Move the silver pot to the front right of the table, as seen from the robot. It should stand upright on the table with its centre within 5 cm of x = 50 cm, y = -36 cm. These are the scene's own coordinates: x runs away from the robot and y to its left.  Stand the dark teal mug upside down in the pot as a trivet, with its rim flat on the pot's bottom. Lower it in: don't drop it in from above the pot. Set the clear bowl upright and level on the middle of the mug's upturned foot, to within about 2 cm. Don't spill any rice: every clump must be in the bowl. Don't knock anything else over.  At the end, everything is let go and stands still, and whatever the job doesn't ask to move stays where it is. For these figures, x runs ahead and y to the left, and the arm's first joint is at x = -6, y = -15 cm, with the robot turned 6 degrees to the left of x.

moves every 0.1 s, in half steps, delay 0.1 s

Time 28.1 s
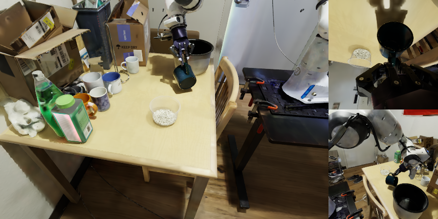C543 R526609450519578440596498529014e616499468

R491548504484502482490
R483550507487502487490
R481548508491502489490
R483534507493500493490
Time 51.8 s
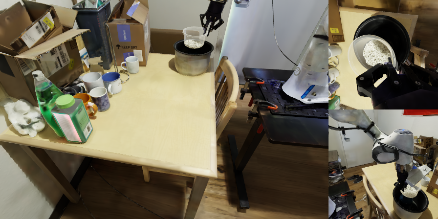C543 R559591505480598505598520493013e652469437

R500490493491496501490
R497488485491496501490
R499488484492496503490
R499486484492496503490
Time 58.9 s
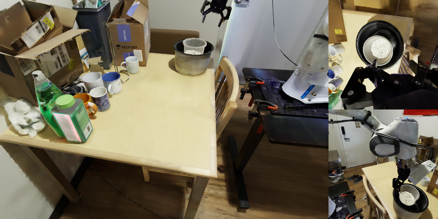C543 R563581505479598501598521494085e658468434

hold
hold
hold
hold
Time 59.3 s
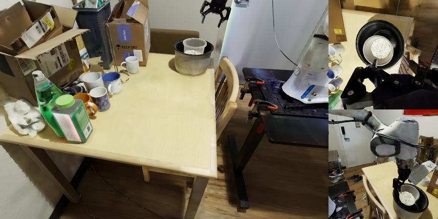C543 R562582505479598501598521494085e658468434

hold
hold
hold
hold
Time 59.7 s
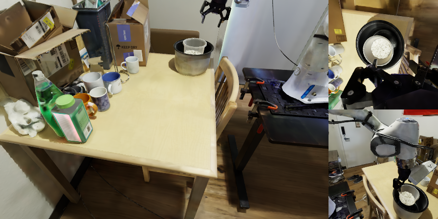C543 R562582505479598501598521494085e658468434

hold
hold
hold
hold
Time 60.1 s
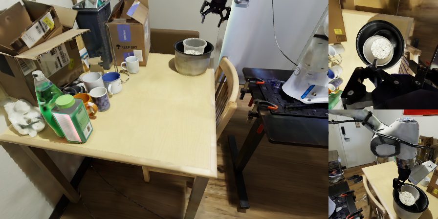C543 R562582505479598501598521494085e658468434

hold
hold
hold
hold
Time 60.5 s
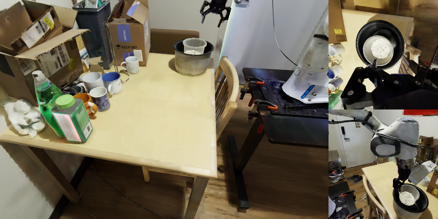C543 R562582505479598501598521494085e658468434

done
